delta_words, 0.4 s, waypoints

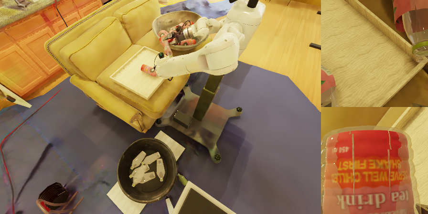R 34 715 1041, -87 47 13, 49 80 36, 63. L 19 725 807, 2 61 79, 95 -25 17, 55. Camera 1127, -2 85 52, 100 2 0

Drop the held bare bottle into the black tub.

R left 17 down 7 near 17 tipnear 4 cw 6 tipleft 1 close 10 L right 5 up 2 away 24 tipaway 3 cw 1 tipright 1 open 1
